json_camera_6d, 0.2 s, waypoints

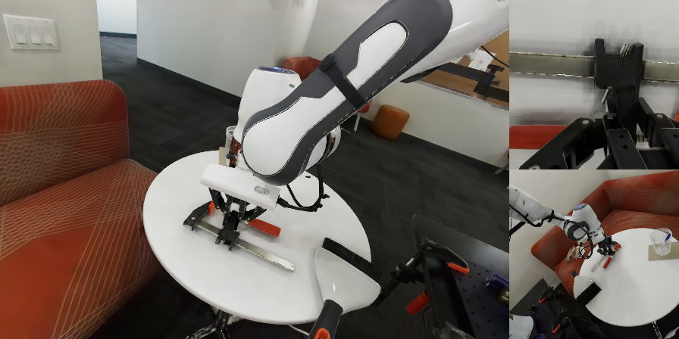R -54 122 573, -26 82 51, -94 -34 8, 24. Camera 424, 25 -82 -51
{"arm": {"position": [-0.054, 0.122, 0.573], "rotation": [-0.242, 0.454, -0.858, -0.936, -0.342, 0.083], "gripper": 0.024}}

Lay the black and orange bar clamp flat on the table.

{"arm": {"position": [-0.052, 0.123, 0.571], "rotation": [-0.233, 0.455, -0.860, -0.940, -0.332, 0.079], "gripper": 0.000}}
